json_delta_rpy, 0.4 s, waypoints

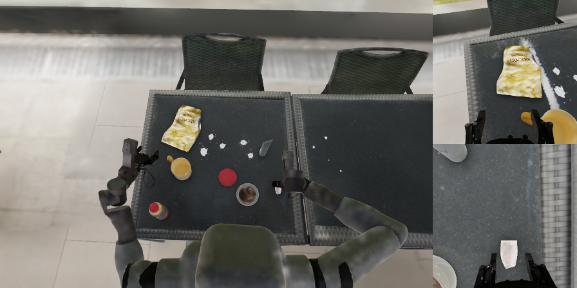R 344 -255 34, 17 -2 -98, -12 -99 0, 43. L 468 332 202, 79 -24 -56, -29 -96 0, 70. Camera 64 31 1231, 39 1 -92, -2 -100 -2

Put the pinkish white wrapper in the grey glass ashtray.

{"right": {"position": {"x": -0.4, "y": 2.4, "z": -25.7}, "rotation": {"roll": 0.0, "pitch": 0.0, "yaw": 0.3}, "grip": 0.63}}
